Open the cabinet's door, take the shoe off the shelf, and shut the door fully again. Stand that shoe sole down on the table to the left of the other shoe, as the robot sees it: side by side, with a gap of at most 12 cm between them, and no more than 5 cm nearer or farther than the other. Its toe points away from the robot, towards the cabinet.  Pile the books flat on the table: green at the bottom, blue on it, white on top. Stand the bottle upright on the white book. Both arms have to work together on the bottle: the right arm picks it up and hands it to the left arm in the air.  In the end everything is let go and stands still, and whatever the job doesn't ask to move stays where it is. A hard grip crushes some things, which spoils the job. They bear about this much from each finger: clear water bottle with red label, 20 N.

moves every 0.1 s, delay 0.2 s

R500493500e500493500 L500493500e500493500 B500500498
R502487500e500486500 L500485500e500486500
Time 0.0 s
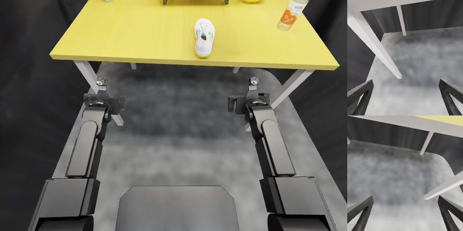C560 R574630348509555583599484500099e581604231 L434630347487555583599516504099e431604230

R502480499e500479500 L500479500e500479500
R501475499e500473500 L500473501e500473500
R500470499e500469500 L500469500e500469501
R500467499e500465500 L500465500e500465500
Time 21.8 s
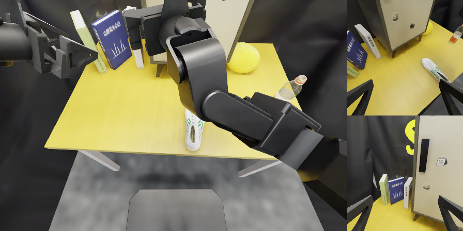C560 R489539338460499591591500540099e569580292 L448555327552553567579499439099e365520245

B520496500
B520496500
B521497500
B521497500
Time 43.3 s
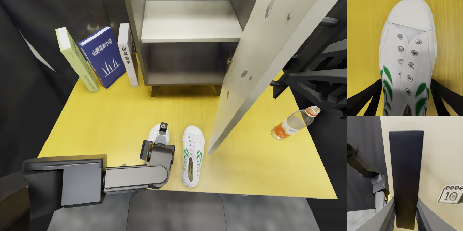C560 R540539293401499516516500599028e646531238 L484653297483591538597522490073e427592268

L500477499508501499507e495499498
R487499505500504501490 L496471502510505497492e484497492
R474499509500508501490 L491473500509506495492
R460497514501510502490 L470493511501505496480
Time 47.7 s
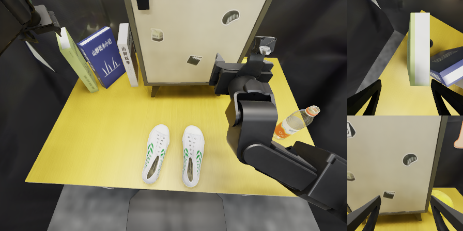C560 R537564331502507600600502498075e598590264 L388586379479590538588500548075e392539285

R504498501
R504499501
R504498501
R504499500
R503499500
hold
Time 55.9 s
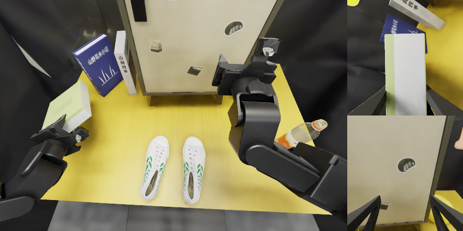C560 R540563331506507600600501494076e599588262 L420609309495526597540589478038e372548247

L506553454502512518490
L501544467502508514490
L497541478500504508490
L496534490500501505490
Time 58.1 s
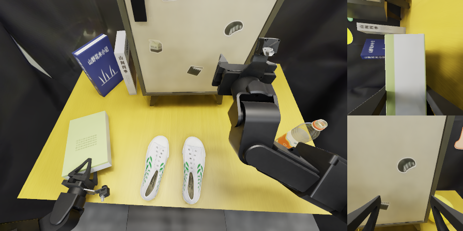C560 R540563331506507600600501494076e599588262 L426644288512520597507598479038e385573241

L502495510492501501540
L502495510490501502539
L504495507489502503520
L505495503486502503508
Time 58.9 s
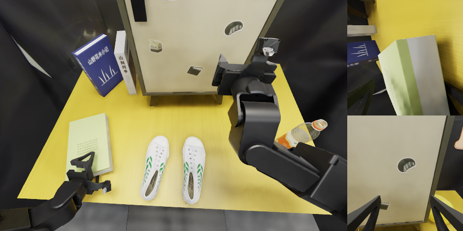C560 R540563331506507600600501494076e599588262 L426650288509554584495584447095e379563247

L500492472497502500500
L500478472497501500500
L500464476
L498449498496498494496
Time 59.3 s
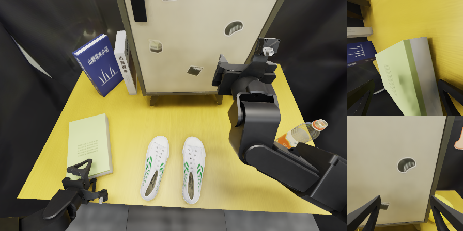C560 R540563331506507600600501494076e599588262 L425648280509557581493582443095e377559245

L496446516493495489500
L495446543495493486490
L496450564496491484492
L496452571497491485491
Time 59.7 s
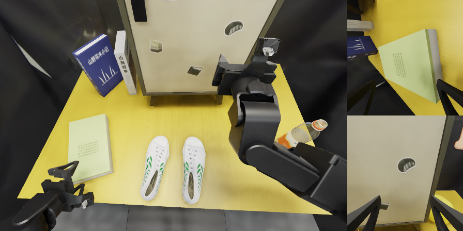C560 R540563331506507600600501494076e599588262 L421634278509566575504575433090e370544243

L495451570497491485495
L491451569497491485494
L490452570497491486500
L487454571497490487500
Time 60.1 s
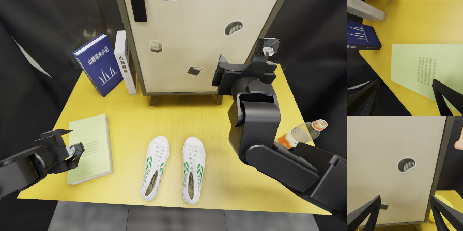C560 R540563331506507600600501494076e599588262 L418621301514574566531560426078e367529245

L481456572497489488500
L480458573497489488500
L482459573496489488500
L480459572495489488500
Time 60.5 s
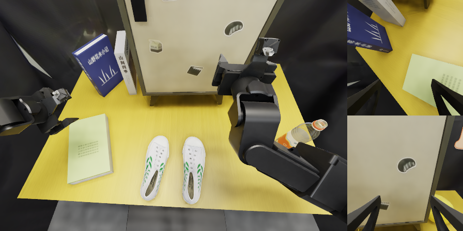C560 R540563331506507600600501494076e599588262 L415607325521578559553541426076e367523248

L478458572496488487500
L476459572495487487500
L477460571494487487500
L479466568495487488500
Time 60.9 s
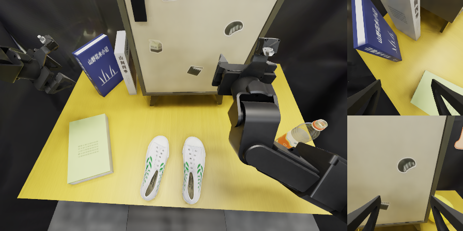C560 R540563331506507600600501494076e599588262 L412594349530580552569519430076e371526259

L480472563496488489500
L486495541498492494500
L492512525501495498500
L496512507
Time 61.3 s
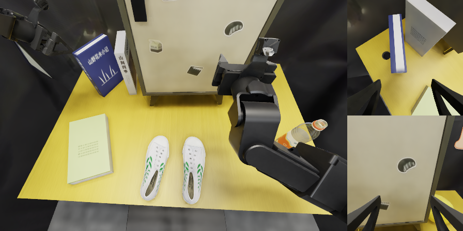C560 R540563331506507600600501494076e599588262 L408584373537579549580500439076e379528275

L494505501
L497501499
hold
hold
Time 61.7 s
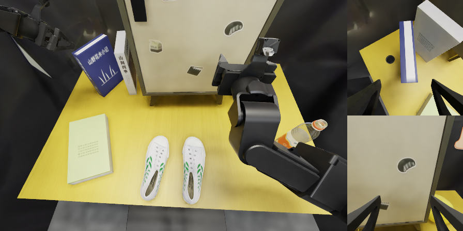C560 R540563331506507600600501494076e599588262 L407586378537578551582499442076e383529280

hold
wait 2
L503510501500499501500
L506521503500498501500
L511531503499498500500
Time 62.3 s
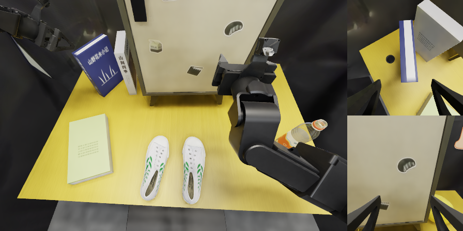C560 R540563331506507600600501494076e599588262 L407587378536578551582500442076e383530281

L512533505498498501500
L509529505
L506523507
L503520507
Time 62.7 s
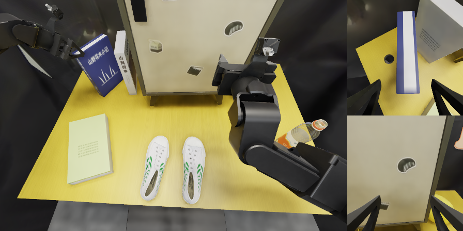C560 R540563331506507600600501494076e599588262 L410597380534578552583501444076e387534283

L502519507
L501513503499499500468
L499507500499499500468
L498502499500500500481
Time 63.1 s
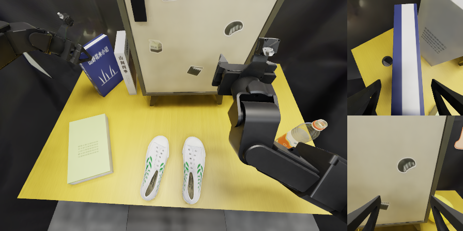C560 R540563331506507600600501494076e599588262 L413604383534578552583500445069e391537288

L498501499
L498501498
hold
hold
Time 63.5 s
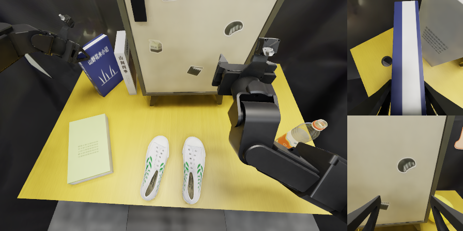C560 R540563331506507600600501494076e599588262 L413605383534578552583500445042e392537289

hold
L501499500500500500460
L501499500500500500460
L501499500500500500469
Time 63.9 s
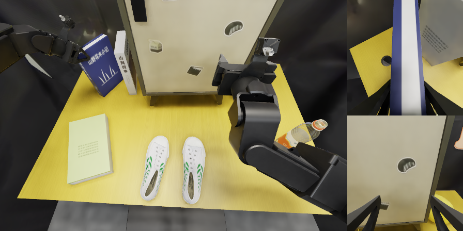C560 R540563331506507600600501494076e599588262 L413605383534579552583500445037e392537289

L500499500500500500468
L501499500500500500468
L501491500
L501483500
L500477500
L498473502
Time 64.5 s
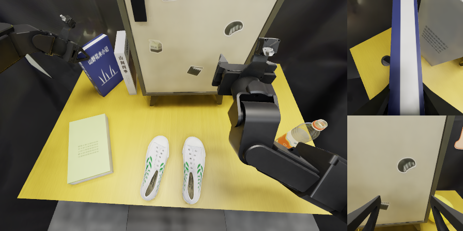C560 R540563331506507600600501494076e599588262 L413605383533579551583500445033e392537288

L501478504
L502480507503500499490
L502481508504500498490
L502481509504500498490
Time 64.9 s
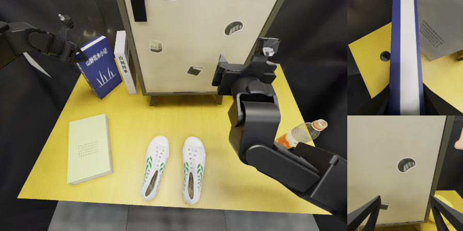C560 R540563331506507600600501494076e599588262 L412604380532582548583500445033e390536287

L501482508503500498490
L500482508503500499490
L500485507503499499490
L499492503
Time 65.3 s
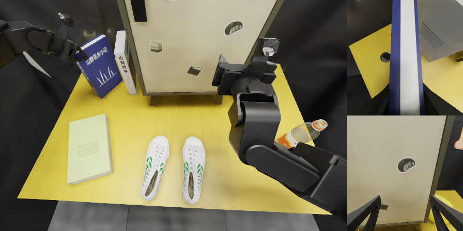C560 R540563331506507600600501494076e599588262 L413602381533581549583500444033e390536287

L500497500
L501498500
L501498501
hold
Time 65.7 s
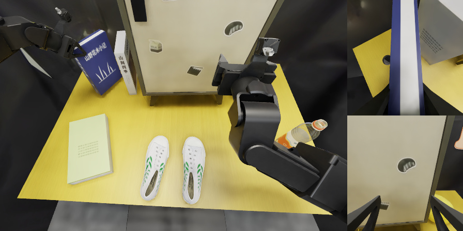C560 R540563331506507600600501494076e599588262 L413600382533580551583501445033e388535285

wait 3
L500500487505502502490
L499502473510504505490
L497509447515509510490
L499522431517511513490
L507520421518513513490
L512515422520514512490
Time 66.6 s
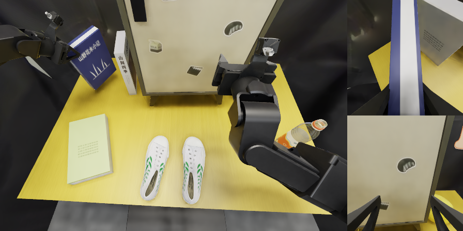C560 R540563331506507600600501494076e599588262 L408597373528569567580522444033e379534273

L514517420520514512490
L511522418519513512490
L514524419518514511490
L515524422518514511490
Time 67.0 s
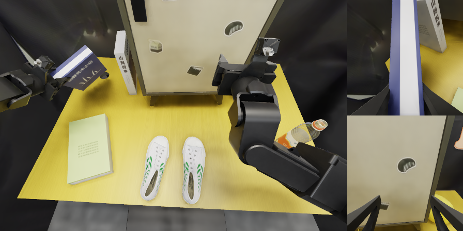C560 R540563331506507600600501494076e599588262 L407598347527545585564557449033e369531251

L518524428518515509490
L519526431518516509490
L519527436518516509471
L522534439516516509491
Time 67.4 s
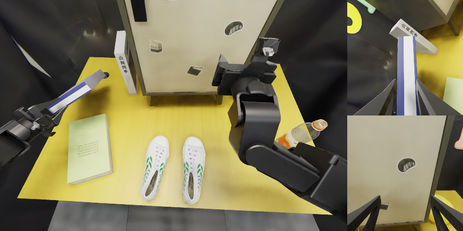C560 R540563331506507600600501494076e599588262 L413600321541517590544583465019e368533244

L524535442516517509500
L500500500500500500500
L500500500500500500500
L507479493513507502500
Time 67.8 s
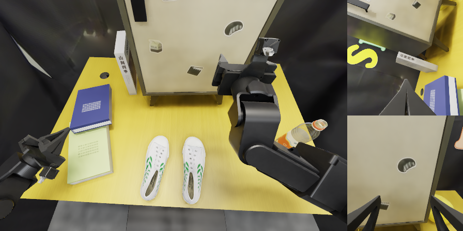C560 R540563331506507600600501494076e599588262 L422607303557499582532593479000e370544243

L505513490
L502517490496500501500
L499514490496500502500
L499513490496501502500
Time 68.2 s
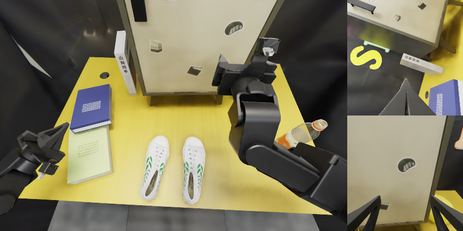C560 R540563331506507600600501494076e599588262 L423600305559490580532594488000e370543243

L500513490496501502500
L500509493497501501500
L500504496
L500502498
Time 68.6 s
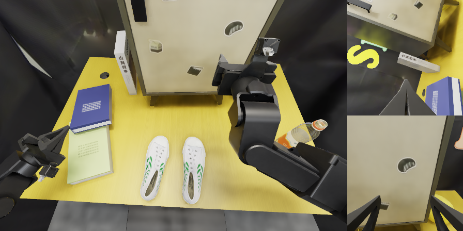C560 R540563331506507600600501494076e599588262 L423603303559493581531594485000e370544243

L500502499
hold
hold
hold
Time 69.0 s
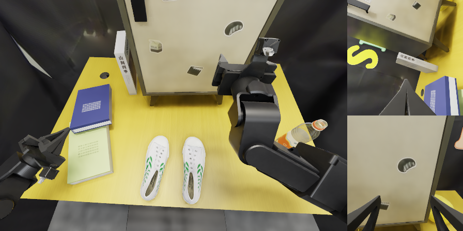C560 R540563331506507600600501494076e599588262 L423604302559494580530594484000e370544243

hold
L499506502498495503514
L498512504496491505513
L501517503494489507533
L500521505493486509523
L500522505492485508535
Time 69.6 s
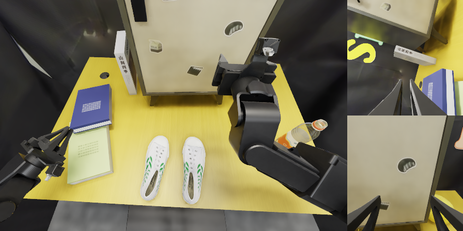C560 R540563331506507600600501494076e599588262 L421608304550502586526595483017e370545243

L503522505493485507525
L504520506493485507535
L505520507493485507524
L505516508494485507534
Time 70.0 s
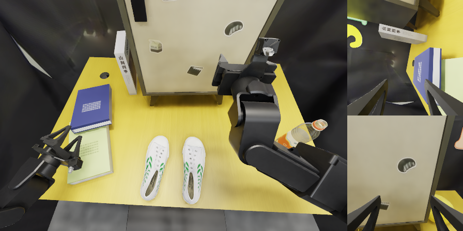C560 R540563331506507600600501494076e599588262 L418620306526519595516596476060e372550244

L505515511494485507523
L506513513496486506513
L506512514496487506500
L504511519499491504500
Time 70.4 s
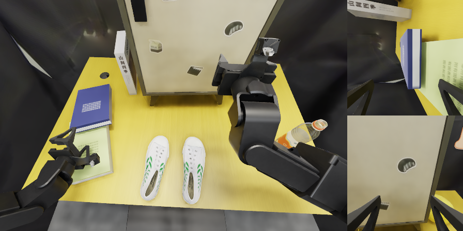C560 R540563331506507600600501494076e599588262 L417632306498535594509593466098e376557246

L500508524502495502500
L493510523502497502500
L491509522502498501500
L500500500500500500500 B500500500
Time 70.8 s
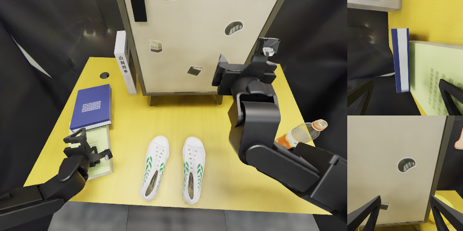C560 R540563331506507600600501494076e599588262 L419639309487539591508592462099e380563248

L500500500500500500500
L501498503
L500497503
L499498502
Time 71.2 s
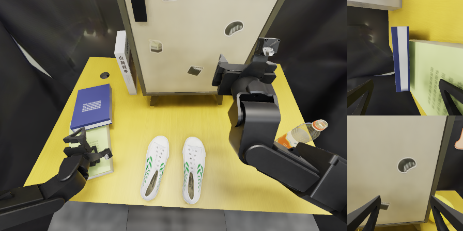C560 R540563331506507600600501494076e599588262 L419639309487539591509592462099e380564248

L499497502
L497493508502499500500
L496488514504499500500
L495488520505498501500
L494491524505498501500
L496491523504499500500
L496491521503499500500
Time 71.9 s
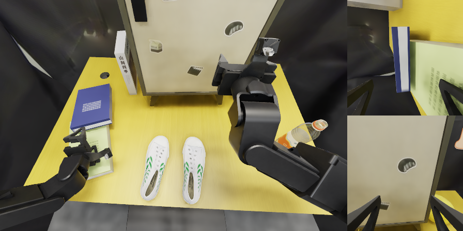C560 R540563331506507600600501494076e599588262 L419639310487538592509593463099e380564248

L496492519503499500500
L495492521504499500500
L497492517503499500500
L497492515
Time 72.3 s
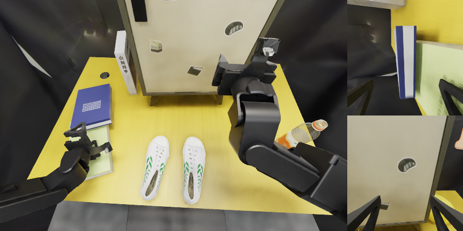C560 R540563331506507600600501494076e599588262 L418639315486536592509593465099e381564250

L498492516503499500500
L497492518504499500500
L498492517503499500500
L497492516
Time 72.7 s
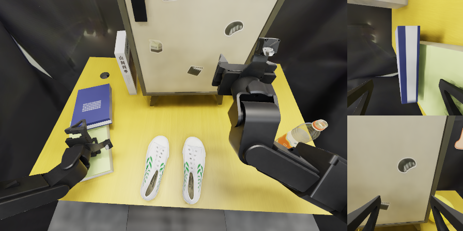C560 R540563331506507600600501494076e599588262 L417639318486535592509593465099e382565251

L497492514
L498492512503499500500
L498493509
L499493508
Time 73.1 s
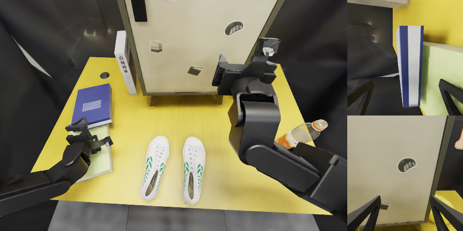C560 R540563331506507600600501494076e599588262 L417639320486535593509594466099e382565252

L499493508
L499493508
L500493507
L499495505
L500497502
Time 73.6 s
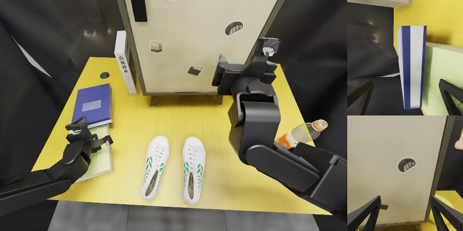C560 R540563331506507600600501494076e599588262 L417638322485534593509594467099e382565252

L500498501
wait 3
L499499505
L497499510
L495499514
L494500514
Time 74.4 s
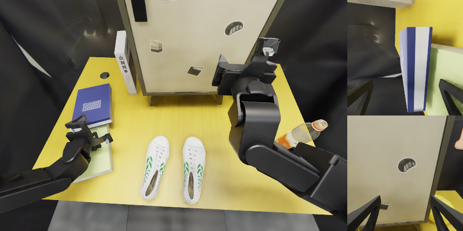C560 R540563331506507600600501494076e599588262 L417637324486533593509594468099e382565253

L495500513
L495501512
L495500513
L495501513
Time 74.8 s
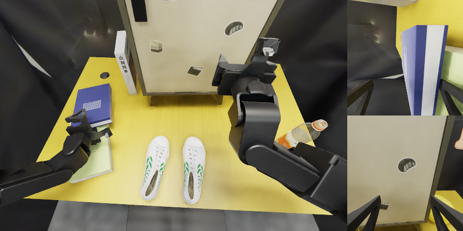C560 R540563331506507600600501494076e599588262 L415637329486533593509594468099e383564255

L496500508
L497499504
L498499500500500500460
L499499500500500500460
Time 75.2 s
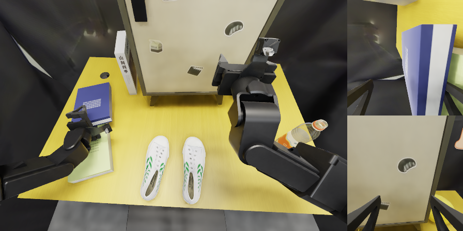C560 R540563331506507600600501494076e599588262 L414637333485533593509594468099e384565257

L498500500500499500460
L498499500500500500478
L499500500500500500494
hold
